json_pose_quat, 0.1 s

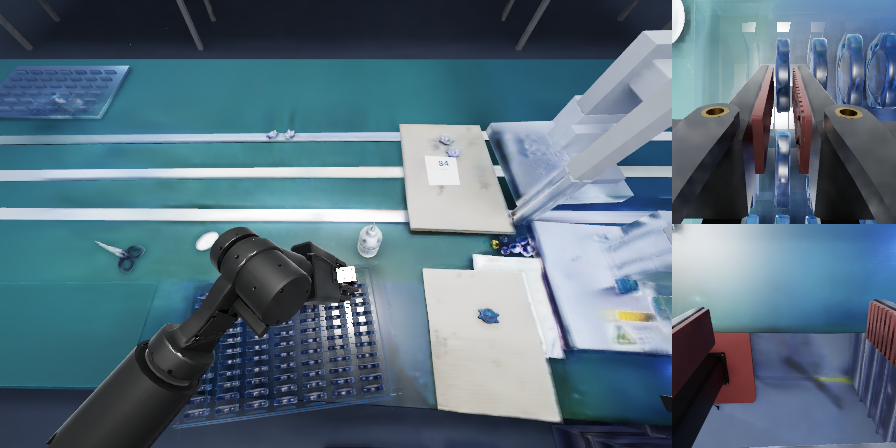R 444 -434 115, 1 1 -100, 1 -100 -1, 86. L 654 133 42, 12 -41 -91, -99 -13 -7, 11. Camera 508 165 641, 46 1 -89, 1 -100 -1
{"right": {"position": [0.444, -0.434, 0.115], "rotation": [0.005, -1.000, -0.004, -0.003], "gripper": 0.086}, "left": {"position": [0.654, 0.133, 0.042], "rotation": [0.117, 0.730, -0.648, 0.183], "gripper": 0.011}}

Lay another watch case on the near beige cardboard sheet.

{"right": {"position": [0.446, -0.433, 0.116]}, "left": {"rotation": [0.116, 0.729, -0.649, 0.183], "gripper": 0.006}}
